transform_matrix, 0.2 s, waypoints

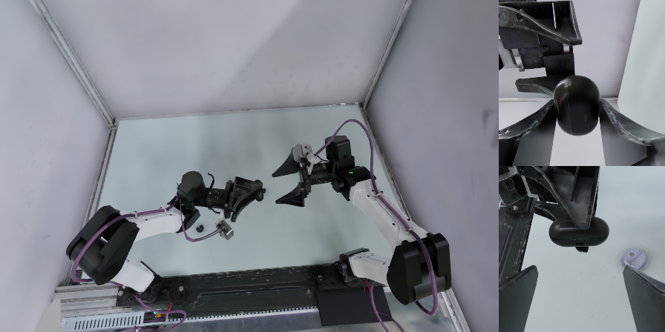R 218 -96 237, 0 99 -15, 100 0 -2, 85. L 213 -38 227, -18 -98 -1, -1 1 -100, 40. Camera -186 2 956, 56 -3 -83, -7 -100 -2
right matrix: 0.021 1.000 -0.002 0.218 0.154 -0.001 0.988 -0.096 0.988 -0.021 -0.154 0.237; gripper: 0.085
left matrix: -0.983 -0.015 -0.182 0.213 0.182 0.009 -0.983 -0.038 0.016 -1.000 -0.006 0.227; gripper: 0.040

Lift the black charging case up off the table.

left matrix: -0.984 -0.006 -0.179 0.212 0.179 0.003 -0.984 -0.037 0.006 -1.000 -0.001 0.232; gripper: 0.000
